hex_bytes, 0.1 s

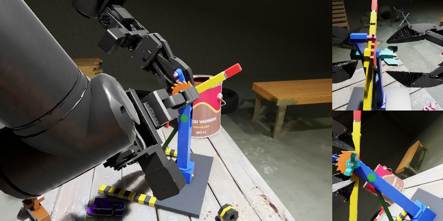R 36 213 510, 44 21 87, -75 62 24, 59. L 55 207 583, 70 64 -31, -61 77 20, 20. Camera 467, 0 41 91, 100 0 0

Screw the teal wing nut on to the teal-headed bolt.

8057FE7FA8407FC7305B3800800800800800800FFF
